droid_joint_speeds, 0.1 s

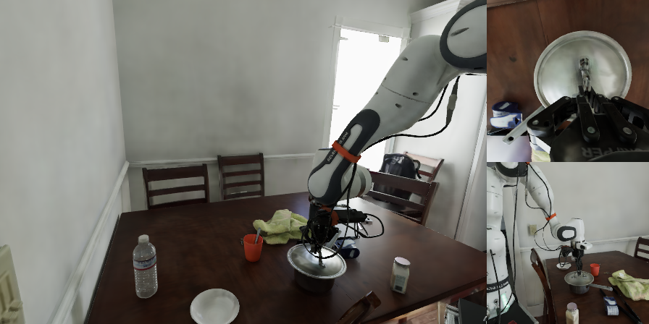R joints -6 7 -14 -146 6 155 16, 430 -163 125, 1 -1 -100, 64 77 0, 13. Camera 179 566 581, 61 -77 -22, -78 -62 3

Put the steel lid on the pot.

[-0.01, -0.02, 0.00, -0.01, 0.03, 0.00, -0.03, 0.55]
